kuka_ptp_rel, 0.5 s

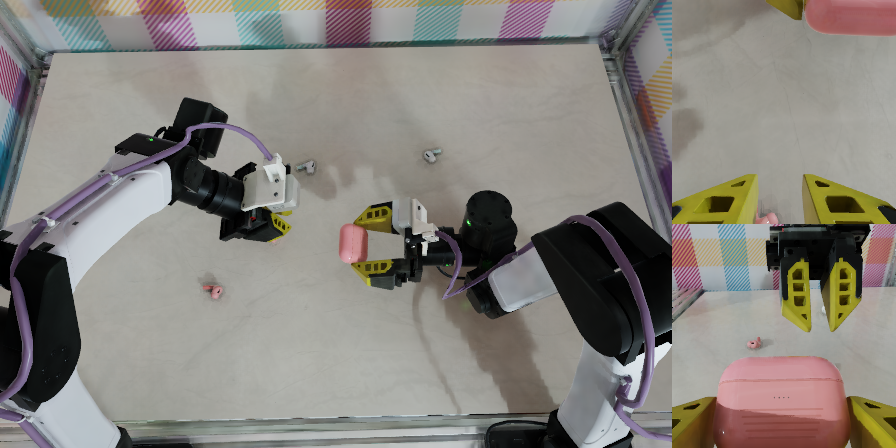R joints 20 113 31 73 -65 -7, 289 -39 105, 9 99 -7, 100 -9 -1, 60. L joints -19 107 75 -42 42 67, 336 73 102, -2 -70 -71, -100 4 0, 21. Camera -6 2 812, 42 -1 -91, -3 -100 -1

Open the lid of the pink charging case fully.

R: GRIP(19.6)
L: PTP_REL {A1 -14.26, A2 4.14, A3 19.80, A4 -14.24, A5 -10.78, A6 -8.57}
L: GRIP(0.0)
